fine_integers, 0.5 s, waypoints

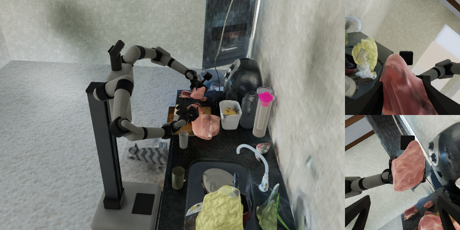R 420 -32 394, 28 89 35, 84 -6 -54, 84. L 463 43 435, 6 -98 18, -83 6 56, 44. Camera 504 -1525 1339, -10 82 -56, 99 13 0
42042,-3219,39405,-12213,-4122,-11000,8361,46305,4269,43474,12937,-6352,8513,4373

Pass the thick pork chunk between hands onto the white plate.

44617,2941,41182,-12202,-4163,-11110,8472,46369,4316,43670,12806,-6327,8582,0
